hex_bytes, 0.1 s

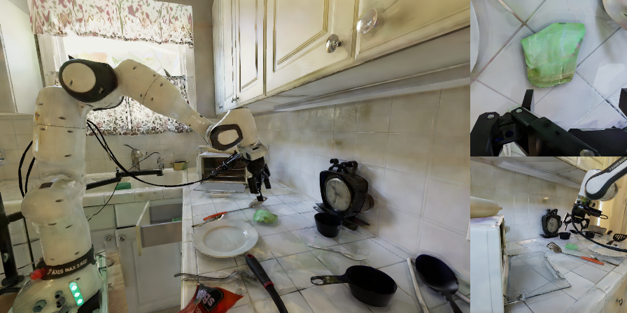R 112 264 710, 28 96 8, 46 -21 86, 88. Camera 368, 0 15 99, 100 2 0

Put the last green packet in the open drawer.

8047F98238368177F8000
